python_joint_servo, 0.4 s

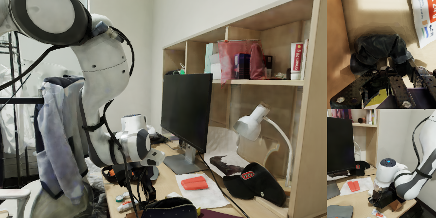R joints -11 38 17 -121 -55 164 65, 577 105 18, 21 -4 -98, 17 98 0, 22. Camera 234 -495 472, 54 83 -14, 84 -55 2
arm.servo_j([-0.193, 0.666, 0.301, -2.117, -0.954, 2.866, 1.132])
arm.gripper.move(0.022)

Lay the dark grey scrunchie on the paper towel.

arm.servo_j([-0.291, 0.547, 0.421, -2.180, -0.845, 2.796, 1.033])
arm.gripper.move(0.000)
